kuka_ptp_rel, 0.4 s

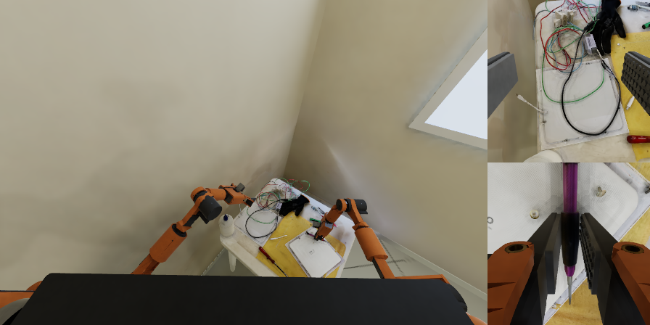R joints 122 -73 -100 -55 20 86 -66, 431 -396 40, 0 1 -100, 90 -43 0, 14. L joints -98 -103 138 -104 5 74 -2, 520 -15 304, 50 -50 -71, -71 -70 0, 73. Torso joints 119. Base. Camera 56 -2 974, 72 1 -70, 2 -100 -1

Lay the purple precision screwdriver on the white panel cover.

R: PTP_REL {A1 -2.81, A2 0.41, A3 2.52, A4 -3.41, A5 -0.87, A6 1.05, A7 7.01}
R: GRIP(0.0)
